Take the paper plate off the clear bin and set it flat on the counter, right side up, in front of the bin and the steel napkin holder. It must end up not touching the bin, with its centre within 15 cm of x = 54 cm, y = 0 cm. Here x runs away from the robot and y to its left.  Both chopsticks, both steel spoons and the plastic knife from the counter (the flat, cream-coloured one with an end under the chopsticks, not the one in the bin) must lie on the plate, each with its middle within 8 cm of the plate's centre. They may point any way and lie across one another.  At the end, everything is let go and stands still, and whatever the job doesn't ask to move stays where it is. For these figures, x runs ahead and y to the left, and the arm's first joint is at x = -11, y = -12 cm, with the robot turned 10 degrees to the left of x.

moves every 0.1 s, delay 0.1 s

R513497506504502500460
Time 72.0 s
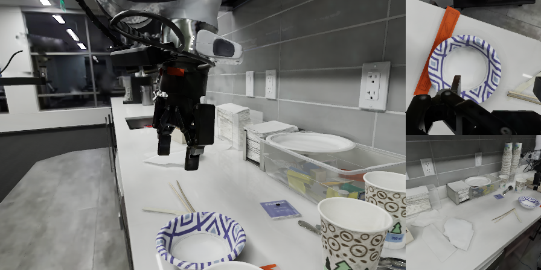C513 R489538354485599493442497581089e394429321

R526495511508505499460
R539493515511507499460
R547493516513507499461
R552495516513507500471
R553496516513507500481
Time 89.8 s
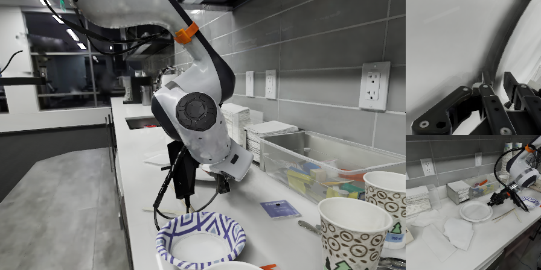C513 R514571422517566574482429568025e430443349

R493474484497511507517
R489476487494516510506
R486480489492520512500
R484483492491521513500
R484486493491522513500
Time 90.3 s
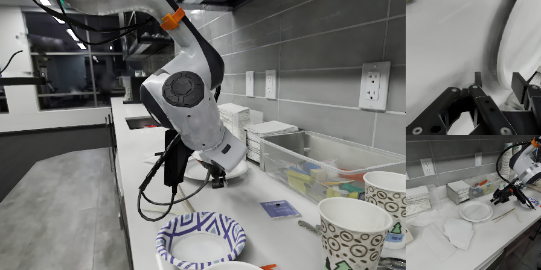C513 R512567416522572565500433574043e424439346

R485487492491522513500
R486488491492523513500
R487489491492523513500
R486490491492523512500
R486490492492523512500
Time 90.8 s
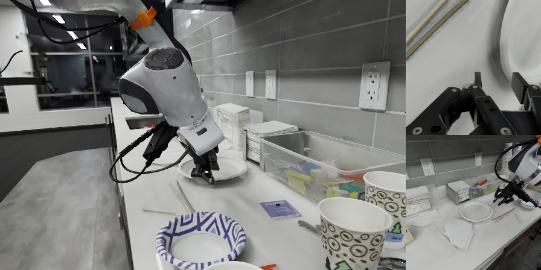C513 R506565412525584548531446578043e416435346

R487491493493521511500
R490491493495518509500
R489492492494519509500
R489492490493521510500
R486493490492523512500
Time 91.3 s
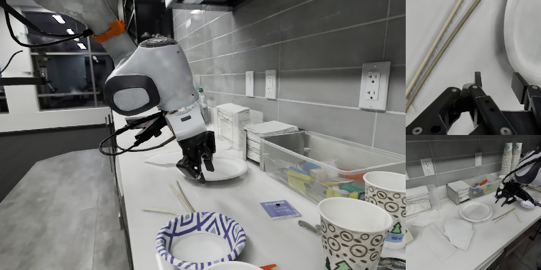C513 R502564410523592533554460574043e412433344

R483493490491525514500
R483493489491525515500
R484492489491525514500
R487492489490525513500
R490492490489525513500
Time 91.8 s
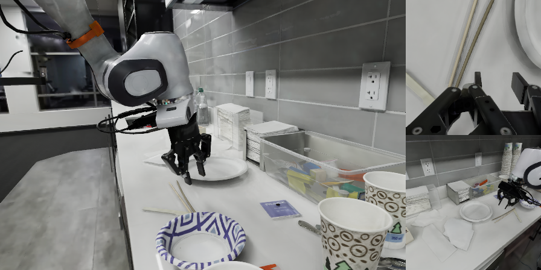C513 R494564407515598517578478559043e409432341

R492493492489523512500
R497493494492518509500
R499494495494513506500
R500497495495510504500
R500498494495508504500
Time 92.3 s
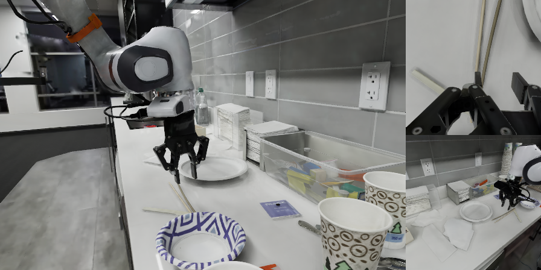C513 R489564404505600506590493542043e409432340

R499498495495508504500
R499498495495508503500
R500498496495507503500
R503497497496505502500
R505496498497504501500
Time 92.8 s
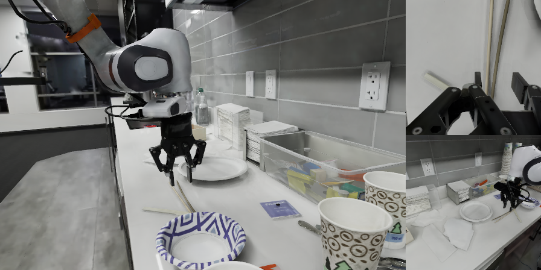C513 R485565403501600502593499536043e409432341

R507495499497503501500
R507495499498503501500
R508495499498503500500
R508495499498503500500
R507496499
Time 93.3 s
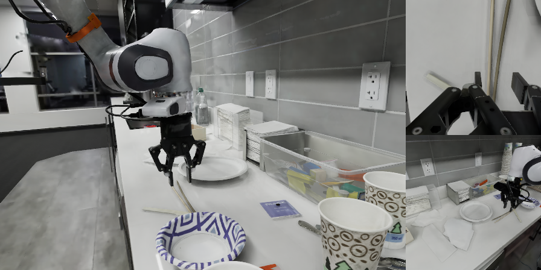C513 R485565403500600501594499535043e409432341

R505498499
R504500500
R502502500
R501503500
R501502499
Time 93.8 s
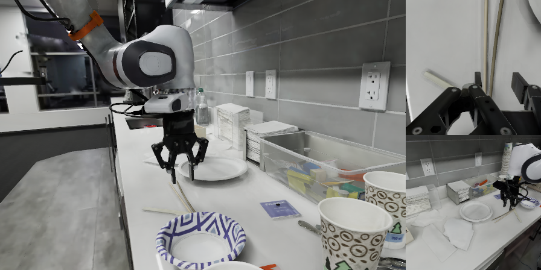C513 R487564403500600500594500533043e409432341

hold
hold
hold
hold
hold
